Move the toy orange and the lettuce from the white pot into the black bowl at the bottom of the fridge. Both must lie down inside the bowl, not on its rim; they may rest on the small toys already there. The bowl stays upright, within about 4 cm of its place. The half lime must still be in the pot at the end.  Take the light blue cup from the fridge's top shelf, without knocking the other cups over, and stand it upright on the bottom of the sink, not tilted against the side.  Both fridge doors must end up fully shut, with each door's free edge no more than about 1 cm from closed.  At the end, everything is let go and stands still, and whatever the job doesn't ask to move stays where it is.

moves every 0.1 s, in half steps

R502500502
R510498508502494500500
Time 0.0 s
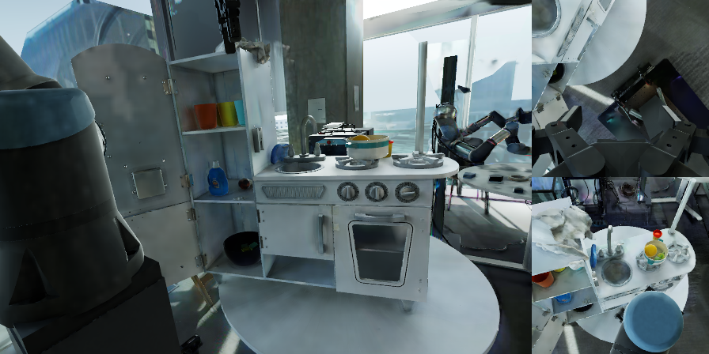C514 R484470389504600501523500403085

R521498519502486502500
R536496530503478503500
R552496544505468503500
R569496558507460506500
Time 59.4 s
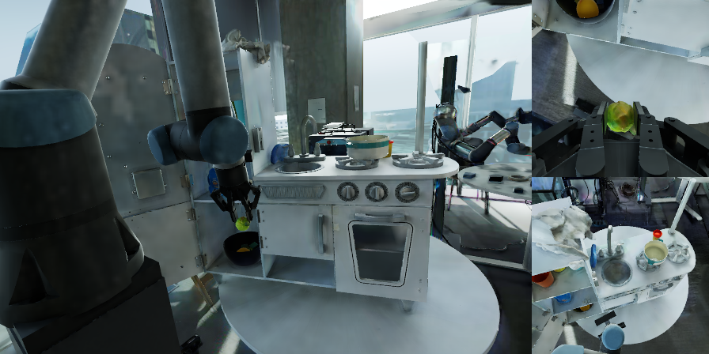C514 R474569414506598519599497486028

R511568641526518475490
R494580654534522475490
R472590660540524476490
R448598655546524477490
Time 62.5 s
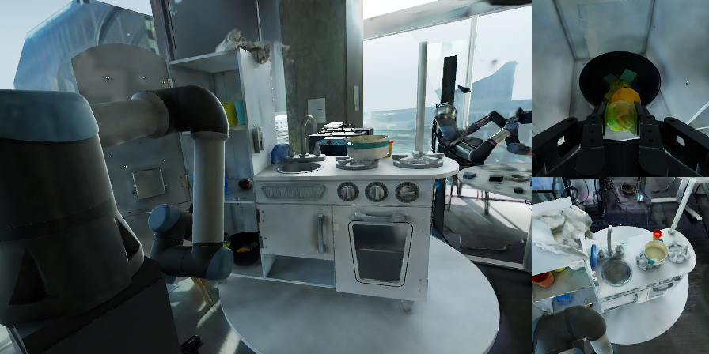C514 R449606462536562570589500455028

R509514535509498494490
R509516535509498494490
R510518537511498494490
R512518541512498492490
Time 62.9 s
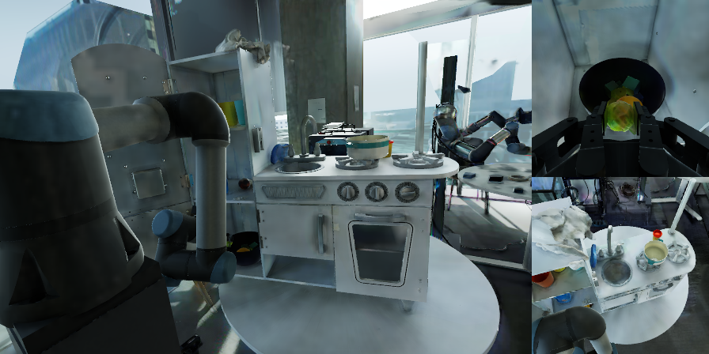C514 R450608467537557574589500455028

R514520542514498493490
R513520544514498493490
R513520544514498493490
R513520544514498493490
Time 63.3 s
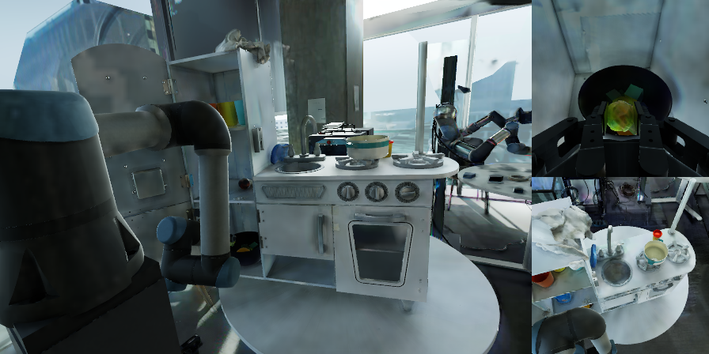C514 R452610473538551577590500456028

R511516535509500494490
R511516533507498495490
R511518533505498497490
R513520535
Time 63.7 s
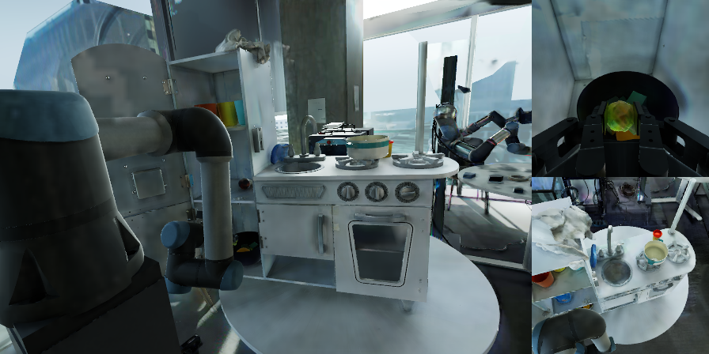C514 R453612477539547579590500456028

R514524538
R514524540502498498490
R516526540
R516526540502498498490
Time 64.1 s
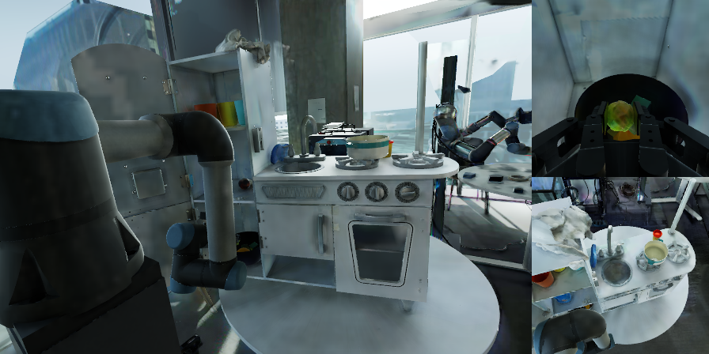C514 R455615482538546580590500457028

R516526540
R518528539498498500490
R519530535493498503490
R520532533489498504490
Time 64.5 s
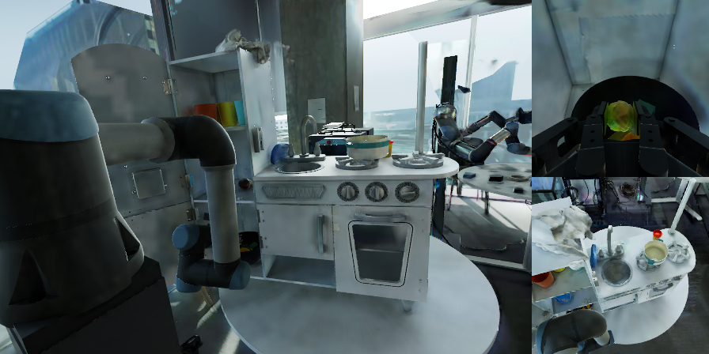C514 R457618487538546580590500457028

R520534533484496507490
R520534533482496506490
R522534533482496508490
R523530536482498506490
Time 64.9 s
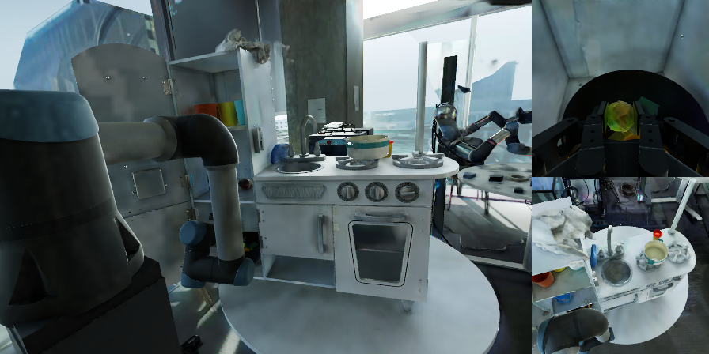C514 R458622490536552578591500458028

R520524531487498505490
R515514524491500504490
R511506517495500503490
R508502510498500502514
